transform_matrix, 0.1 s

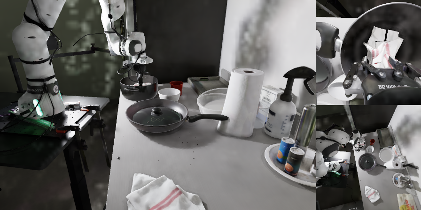R 327 449 61, 0 0 -100, -32 95 0, 80. Camera 671 -777 503, -17 90 -41, 98 18 -1
matrix: -0.947 -0.321 0.001 0.327 -0.321 0.947 0.000 0.449 -0.001 -0.001 -1.000 0.061; gripper: 0.080

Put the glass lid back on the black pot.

matrix: -0.947 -0.320 -0.002 0.325 -0.320 0.947 -0.006 0.445 0.004 -0.005 -1.000 0.069
